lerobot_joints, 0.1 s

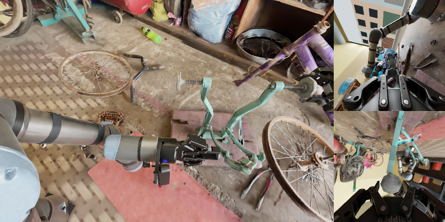R joints -86 -129 -51 -182 169 -13, 593 -283 405, -26 97 0, -95 -25 -19, 76. L joints -114 -115 -128 62 39 -284, 346 -76 302, 26 -96 -1, -23 -6 -97, 28. Camera 152 4 751, 54 19 -82, 33 -94 -1
{"right_j1.pos": -86.4, "right_j2.pos": -128.7, "right_j3.pos": -50.7, "right_j4.pos": -182.2, "right_j5.pos": 168.6, "right_j6.pos": -12.6, "right_grip.pos": 86, "left_j1.pos": -113.9, "left_j2.pos": -115.2, "left_j3.pos": -127.8, "left_j4.pos": 62.5, "left_j5.pos": 39.2, "left_j6.pos": -283.8, "left_grip.pos": 32}

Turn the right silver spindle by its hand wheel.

{"right_j1.pos": -86.4, "right_j2.pos": -128.7, "right_j3.pos": -50.7, "right_j4.pos": -182.2, "right_j5.pos": 168.6, "right_j6.pos": -12.6, "right_grip.pos": 86, "left_j1.pos": -114.0, "left_j2.pos": -114.9, "left_j3.pos": -128.0, "left_j4.pos": 61.6, "left_j5.pos": 39.2, "left_j6.pos": -320.8, "left_grip.pos": 12}
